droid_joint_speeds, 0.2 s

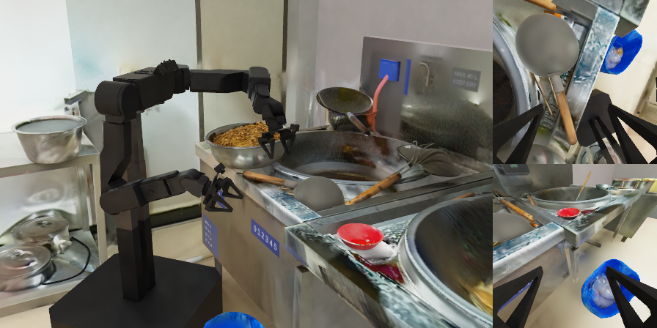R joints 2 4 -1 -112 -6 0 42, 445 -217 109, 93 3 -37, 3 -100 -2, 99. L joints 86 -29 -95 96 99 42 -57, 510 82 192, 26 -21 -94, -39 -92 10, 99. Camera 1003 -1597 789, -33 88 -34, 94 35 0

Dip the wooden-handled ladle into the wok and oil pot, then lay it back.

[0.00, 0.00, 0.00, 0.00, 0.00, 0.00, 0.00, 0.01, 0.26, 0.16, -0.42, -0.26, 0.57, 0.52, 0.18, 0.01]
